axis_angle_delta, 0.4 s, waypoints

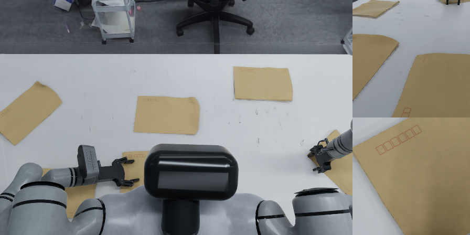R 245 -479 14, 3 1 -100, -99 -16 -3, 47. L 202 163 23, 26 -76 -59, -95 -32 -1, 64. Camera -49 7 944, 45 1 -89, 1 -100 0

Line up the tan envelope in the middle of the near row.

right position: -0.2 0.0 -0.2; rotation: -0.12 0.99 0.07 0.2; gripper: 4.6
left position: -0.2 -0.2 -1.0; rotation: -0.41 0.53 -0.74 0.3; gripper: 6.4
